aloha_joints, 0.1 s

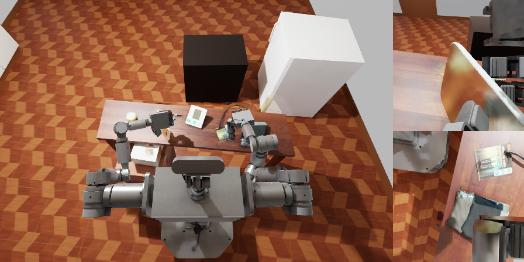R joints -73 113 -147 143 125 114 -4, 396 -231 219, -25 0 -97, -85 47 22, 122, tips -60 -29 152, -101 -167 147, -78 -189 143, -6 -90 64. L joints -106 -80 -99 98 -76 -85 -70, 507 210 129, 45 34 -82, 64 -77 4, 12, tips -57 95 114, -57 117 114, -29 126 115, -11 105 33. Camera -151 7 1247, 46 -1 -89, -1 -100 0
[-1.855, -1.400, -1.727, 1.702, -1.319, -1.476, -1.222, 0.09, -0.057, 0.095, 0.114, -0.057, 0.117, 0.114, -0.029, 0.126, 0.115, -0.011, 0.105, 0.033, -1.269, 1.967, -2.572, 2.498, 2.190, 1.992, -0.062, 0.99, -0.060, -0.029, 0.152, -0.101, -0.167, 0.147, -0.078, -0.189, 0.143, -0.006, -0.090, 0.064]

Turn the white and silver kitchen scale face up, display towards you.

[-1.964, -1.377, -1.664, 1.577, -1.314, -1.565, -1.181, 0.08, -0.057, 0.095, 0.114, -0.057, 0.116, 0.114, -0.028, 0.125, 0.115, -0.011, 0.105, 0.032, -1.269, 1.967, -2.572, 2.498, 2.190, 1.992, -0.062, 1.00, -0.060, -0.030, 0.152, -0.101, -0.167, 0.147, -0.077, -0.188, 0.143, -0.005, -0.090, 0.065]
